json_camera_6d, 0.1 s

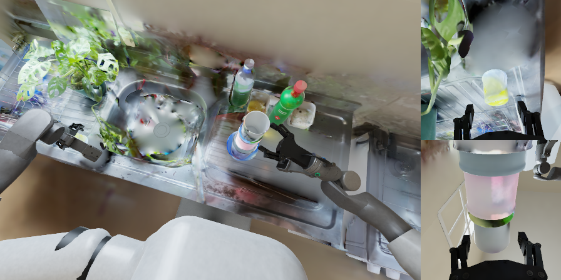R 167 -8 590, -86 -51 -4, -48 83 -27, 72. L -506 -10 752, -32 10 94, -52 81 -26, 67. Camera 923, 0 -31 -95
{"right": {"position": [0.167, -0.008, 0.590], "rotation": [-0.167, 0.214, 0.963, -0.482, 0.834, -0.268], "gripper": 0.072}, "left": {"position": [-0.506, -0.010, 0.752], "rotation": [0.792, 0.574, 0.207, -0.521, 0.813, -0.262], "gripper": 0.067}}

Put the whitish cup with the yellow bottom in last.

{"right": {"position": [0.171, -0.006, 0.589], "rotation": [-0.167, 0.215, 0.962, -0.483, 0.833, -0.270], "gripper": 0.072}, "left": {"position": [-0.506, -0.010, 0.752], "rotation": [0.793, 0.573, 0.208, -0.519, 0.813, -0.263], "gripper": 0.068}}
